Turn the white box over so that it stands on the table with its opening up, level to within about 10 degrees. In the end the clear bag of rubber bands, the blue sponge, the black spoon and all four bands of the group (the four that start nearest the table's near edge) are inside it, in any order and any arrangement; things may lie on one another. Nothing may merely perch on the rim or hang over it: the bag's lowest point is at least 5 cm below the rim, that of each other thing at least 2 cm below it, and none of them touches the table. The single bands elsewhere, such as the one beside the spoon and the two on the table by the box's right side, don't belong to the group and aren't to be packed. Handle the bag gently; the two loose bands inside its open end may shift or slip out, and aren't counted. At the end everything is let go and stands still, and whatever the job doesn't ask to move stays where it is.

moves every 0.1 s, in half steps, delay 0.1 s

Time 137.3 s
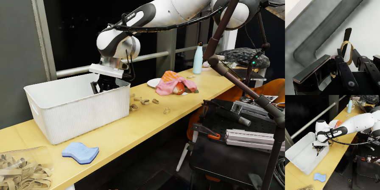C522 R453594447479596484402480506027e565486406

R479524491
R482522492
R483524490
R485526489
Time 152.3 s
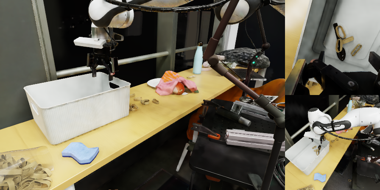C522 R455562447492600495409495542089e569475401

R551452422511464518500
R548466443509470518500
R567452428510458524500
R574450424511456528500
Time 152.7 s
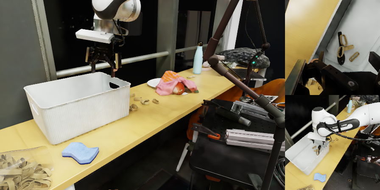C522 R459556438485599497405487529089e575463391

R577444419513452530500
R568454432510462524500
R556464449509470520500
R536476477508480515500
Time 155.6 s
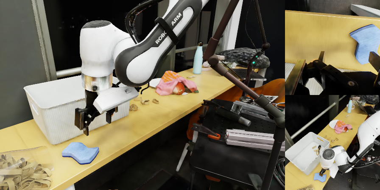C522 R459592385487598514439504420089e571470392

R437560460497470503500e460602549
R440546475495478503500e467592543
R452538489496486501500e476580535
R467534498496492499500e481566525
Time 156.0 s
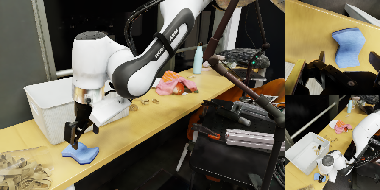C522 R451595378480597511453500412089e567479398

R481534505e485552514
R491534506
R498532507501502494500
R502532508501504494500
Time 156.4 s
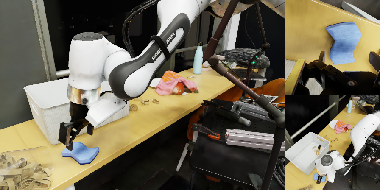C522 R448595378478597509456499410089e566482400

R504532507501504494500
R504532509501504494500
R501528506501504494500
R499520504
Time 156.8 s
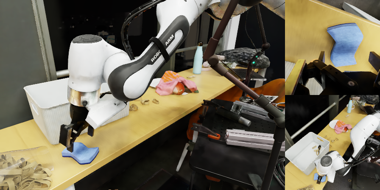C522 R449599378481598510455500411089e565485400

R496508501
hold
R500496498
R502496500
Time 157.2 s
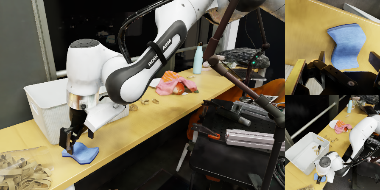C522 R448600379482598510454500411089e565487400

R504496499
R504498499
R504498499
R504498499
R504498501
R504498501
R504498499
R504498499486500495500
R504498499475502490500
R500510500475502492500
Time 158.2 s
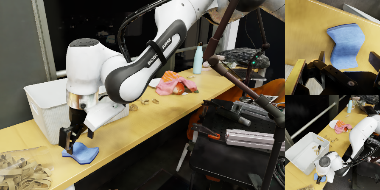C522 R449600378484598506454498411089e565487401

R491526506483502496500
R488540503489502498500
R486548493494500499500
R485540489
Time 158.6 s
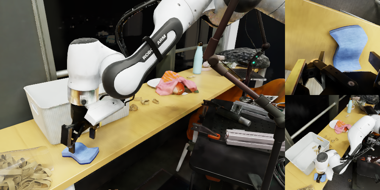C522 R449602379487599501454494411089e564489403

R484530492
R482518494
R483510496
R485506496
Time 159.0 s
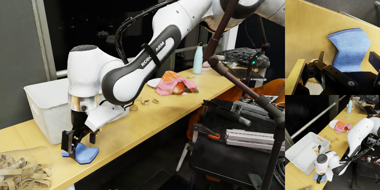C522 R449606379487599500454494411089e564492403

R487506497
R489506497
R491508496
R493506498
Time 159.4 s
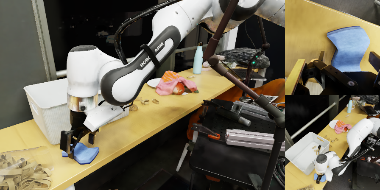C522 R448606378486599499454493411089e564494403

R496504499
hold
hold
hold
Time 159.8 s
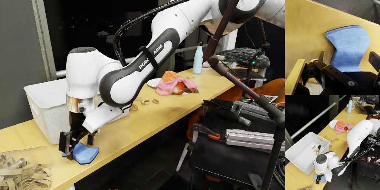C522 R447607378486599499454492412089e563495403

hold
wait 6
R502498500500500500460
R502500500500500500460
R502500500500500500460
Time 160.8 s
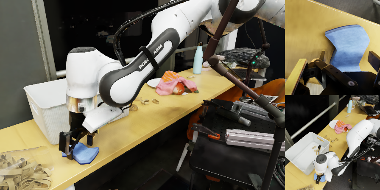C522 R447606378486599499454492412071e563495403

R502500500500500500460
R502500500500500500460
R502500500500500500460
R502500500500500500460
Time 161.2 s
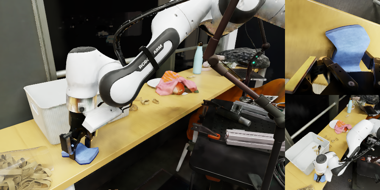C522 R447606378486599499454492412065e563495403

R502500500500500500460
R504486499
R506470499
R512434499500508500490
R519400502500514502490
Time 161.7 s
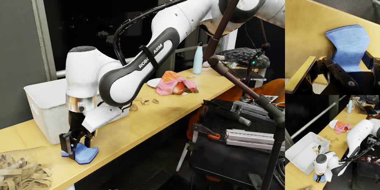C522 R447604378485599499454492412065e564492403

R534360512500528502490
R551334525500538502490
R566324550502546500490
R579324571501552498490
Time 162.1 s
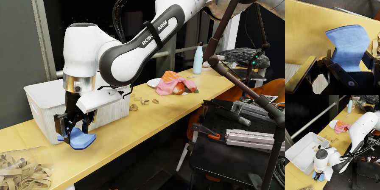C522 R448580379482598500439489421065e569475405

R577338605501556496490
R570352627499560496490
R546386656499560494490
R525414669497560495490
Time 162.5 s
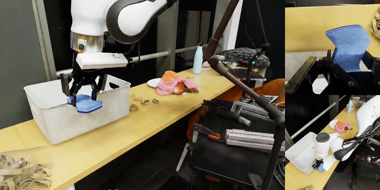C522 R454558398484599504420489441065e577460410

R497454676494556493490
R475482675494554493490
R458510673492554494490
R445530670490554494490
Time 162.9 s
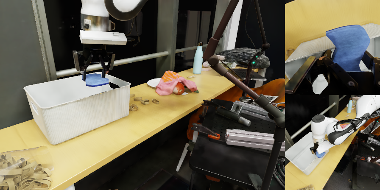C522 R454553425490599505407492464065e578461416

R456564665489554498490
R470590664490556502490
R497628632491556506490
R514650600493554512490
